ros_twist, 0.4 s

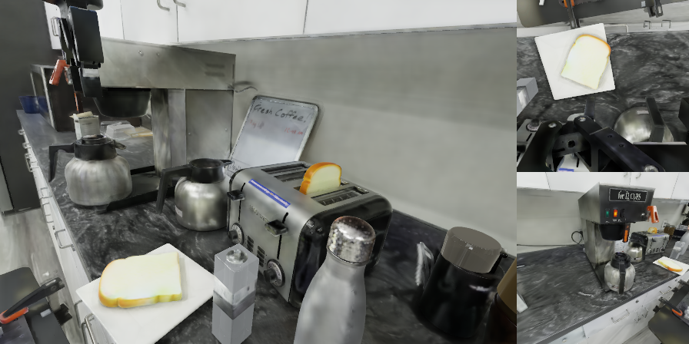R 271 -16 343, 2 0 -100, 16 99 0, 81. Camera 123 -470 387, 74 57 -35, 63 -77 9

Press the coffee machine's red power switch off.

twist: {linear: {x: -0.009, y: 0.115, z: 0.012}, angular: {x: -0.02, y: -0.10, z: 0.05}}
gripper: {position: 0.076}
